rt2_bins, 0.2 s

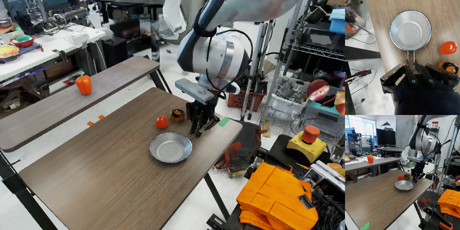R 577 -110 28, 3 33 -94, 98 -21 -5, 23. Camera 254 406 586, 50 -60 -62, -77 -64 0

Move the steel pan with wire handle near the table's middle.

0 128 128 124 129 128 129 254
